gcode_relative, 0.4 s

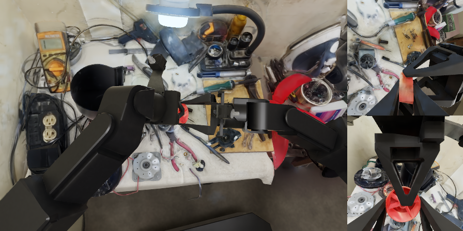R 592 70 186, 31 93 -20, 92 -24 31, 46. L 598 83 193, 11 -62 -78, -39 -75 54, 17. Base. Camera 396 175 716, 34 -14 -93, -22 -97 7

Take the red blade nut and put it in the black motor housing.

T1 G91 G1 X0.0 Y0.0 Z0.0 A0.0 B0.0 C0.0 S66.4
T2 G91 G1 X-0.7 Y-0.5 Z0.5 A0.0 B-0.1 C-0.3 S4.2
